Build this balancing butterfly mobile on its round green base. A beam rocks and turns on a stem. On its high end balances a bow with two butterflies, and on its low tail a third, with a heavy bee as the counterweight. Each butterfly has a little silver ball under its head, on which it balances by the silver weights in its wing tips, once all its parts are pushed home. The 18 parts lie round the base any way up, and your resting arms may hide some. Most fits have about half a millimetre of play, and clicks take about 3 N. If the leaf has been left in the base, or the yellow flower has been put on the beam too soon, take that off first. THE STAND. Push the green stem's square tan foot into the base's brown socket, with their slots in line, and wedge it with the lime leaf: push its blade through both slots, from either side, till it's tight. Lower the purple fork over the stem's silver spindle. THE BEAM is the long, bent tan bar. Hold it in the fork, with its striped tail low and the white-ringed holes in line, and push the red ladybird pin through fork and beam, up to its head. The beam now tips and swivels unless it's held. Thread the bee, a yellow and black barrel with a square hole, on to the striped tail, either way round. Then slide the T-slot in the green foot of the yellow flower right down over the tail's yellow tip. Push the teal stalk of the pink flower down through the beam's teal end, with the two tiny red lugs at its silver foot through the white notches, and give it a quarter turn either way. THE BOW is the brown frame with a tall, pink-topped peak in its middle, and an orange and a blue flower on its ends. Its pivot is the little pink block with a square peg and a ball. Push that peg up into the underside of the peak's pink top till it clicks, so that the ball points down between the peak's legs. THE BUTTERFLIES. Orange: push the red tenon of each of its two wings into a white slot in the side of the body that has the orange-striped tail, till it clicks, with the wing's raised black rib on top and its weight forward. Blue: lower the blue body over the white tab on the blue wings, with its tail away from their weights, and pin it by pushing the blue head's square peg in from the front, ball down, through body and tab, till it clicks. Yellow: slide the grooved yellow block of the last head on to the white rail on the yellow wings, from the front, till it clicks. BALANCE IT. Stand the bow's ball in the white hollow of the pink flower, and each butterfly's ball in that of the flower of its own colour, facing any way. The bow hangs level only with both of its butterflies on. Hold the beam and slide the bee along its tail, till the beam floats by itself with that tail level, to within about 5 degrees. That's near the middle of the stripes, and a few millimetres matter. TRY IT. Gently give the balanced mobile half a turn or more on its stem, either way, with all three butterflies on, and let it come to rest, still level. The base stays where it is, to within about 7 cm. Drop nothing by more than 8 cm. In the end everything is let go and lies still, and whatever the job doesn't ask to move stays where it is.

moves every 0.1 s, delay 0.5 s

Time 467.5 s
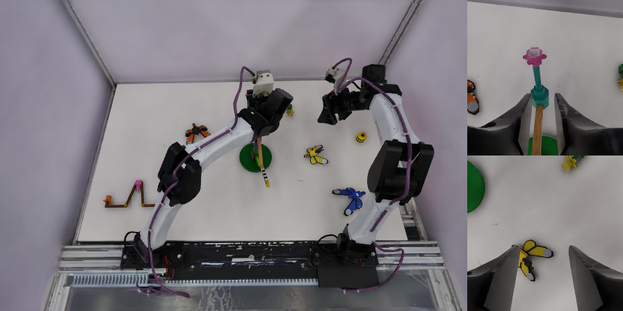C561 R575701400446571545574514566055 L512691409482538591598504518024

R542531495484517491500 L496478495503500498500
R545530496485518490500 L497481497503500498500
R541524499488516491500 L498489498
R545523498487518490500
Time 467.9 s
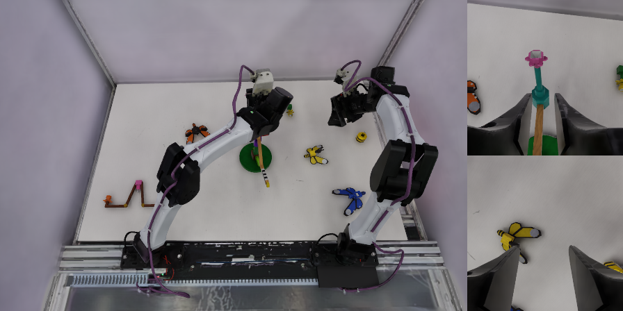C561 R585705398459579546584513553055 L511690408482539590598504518024

R546524498486518489500 L502509501
R541521499488516490500 L502511501
R540523498487516490500 L502511501
R536521497488515491500 L502511501
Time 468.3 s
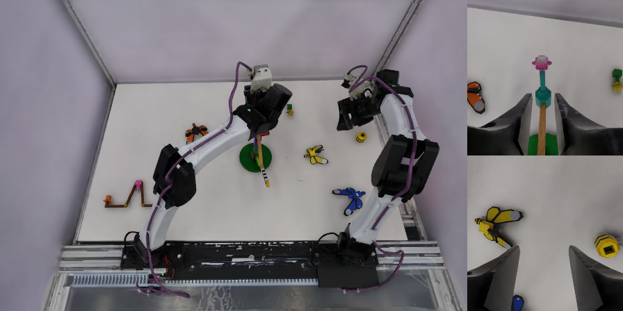C561 R595711397470586541590512541055 L510682407483536592598501518024

R534518499489514491500 L502512501
R531517498490512492500 L501511501
R525514496491510494500 L501510501
R520514498493508495500 L501509501
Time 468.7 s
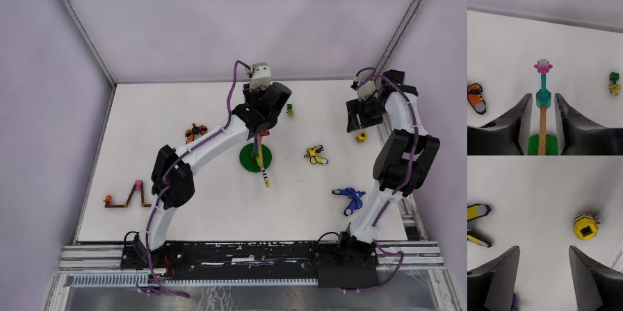C561 R606717397483592535596507526055 L510682407483535592598500518024

R515514499494506496500 L501508501
R513515501495505497500 L501507501
R512515502495505497500 L500504500
R512515503496505497500
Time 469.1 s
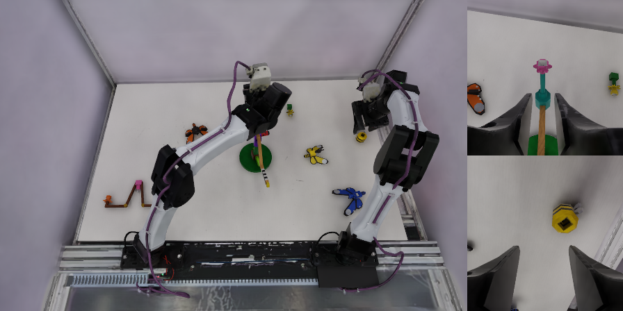C561 R612720397491595531598504518055 L510682407483535592598500518024

R512515503496505497500
R512513503497504497500 L500497500
R511511503498503497500 L500497500
R511508503498503497500 L500497500
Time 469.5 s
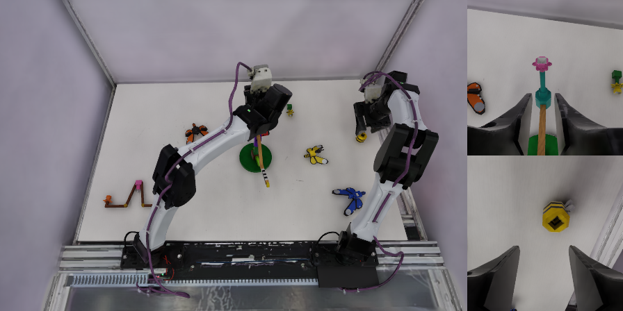C561 R614723397493596528599502514055 L510685407482536591598502518024

R510506503499503497500 L500497500
R510506503499503497500 L500497500
R510506503499503497500 L501497500
R509506503499503497500 L500497500
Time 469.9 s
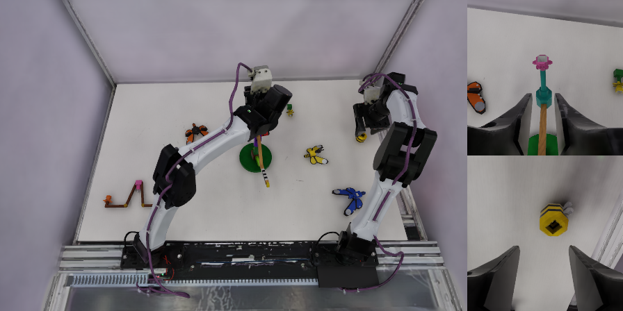C561 R615725397494596526599503513055 L510685407482536591598503518024

R507504503 L500497500
R503502502 L500497500
L501497500
L500498500
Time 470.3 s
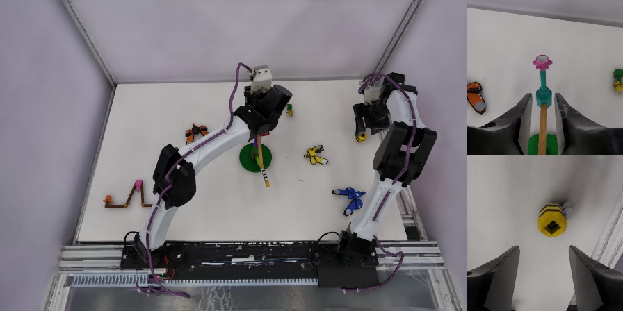C561 R616725397495596526599502512055 L510685407482536591598503518024

L500497500
L501498500
L500498500
L500498500
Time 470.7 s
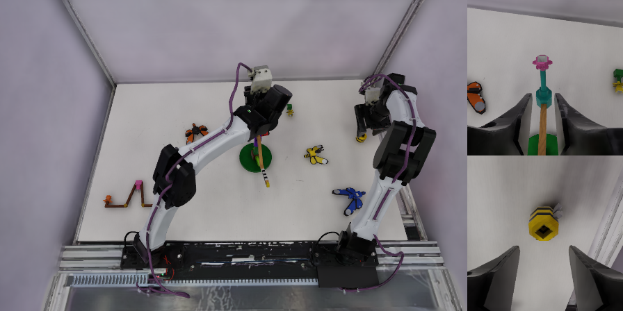C561 R617727398498597525600499510055 L510685407482536591598503518024

L501498500
L500498500
L500498500
L500498500
L500498500
L500498500
L500498500
L500498500
L500498500
L500498500
L500498500
R498507502 L500498500
R497513504501499501500 L500498500
R496518506 L500498500
R496521504 L500498500
R494525500 L500498500
R493528498496499502500 L500498500
R492528497496499502500 L500498500
R492526497496499502500
